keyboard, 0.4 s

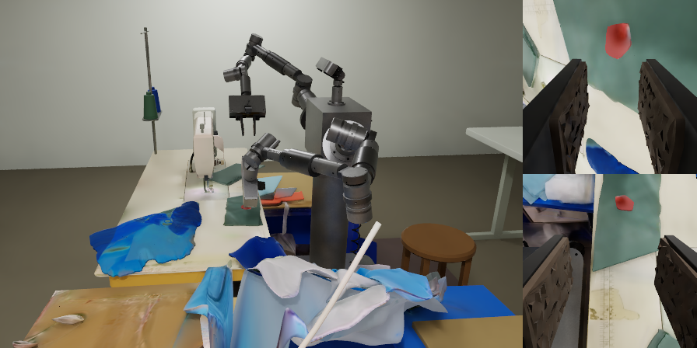R -51 474 1793, 7 71 -70, -99 -1 -11, 38. L -48 615 1478, -8 67 74, 7 74 -67, 22. Camera 951, 0 34 94, 100 0 0

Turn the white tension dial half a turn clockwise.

R> d26 f61 s1 i13 q22 j17 x1 L> x1
